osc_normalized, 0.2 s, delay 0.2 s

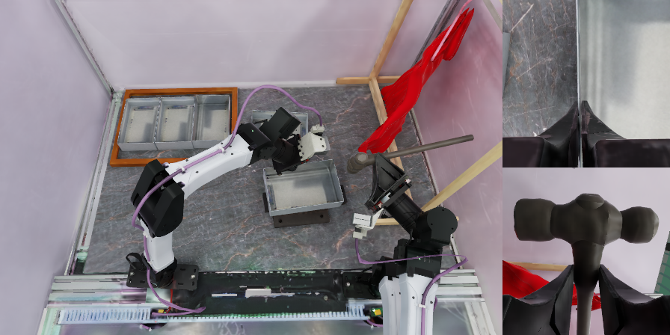R 229 -235 322, 74 67 11, -26 13 96, 26. L 293 -58 167, 17 -62 -77, -98 -18 -7, 3. Camera -165 30 998, 48 4 -88, 5 -100 -2

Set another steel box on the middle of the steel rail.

[0.000, -0.004, 0.000, 0.000, 0.000, 0.000, 1.00, 0.003, -0.002, 0.003, 0.003, 0.005, 0.000, 1.00]
